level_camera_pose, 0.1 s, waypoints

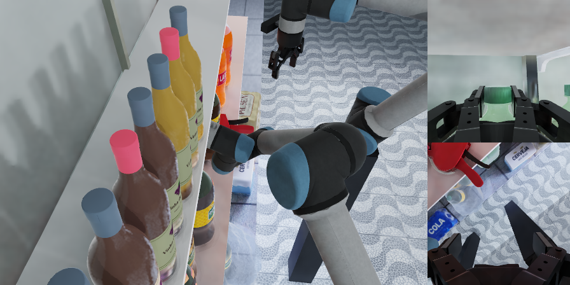R 232 674 955, 2 100 1, 72 -2 69, 85. L -174 650 737, -92 -26 31, 32 1 95, 30. Camera 982, 0 73 68, 100 0 0
R558668489502600501572498569085 L457662434408474531532501595030

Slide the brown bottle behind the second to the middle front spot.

L457660434409472529530500595000
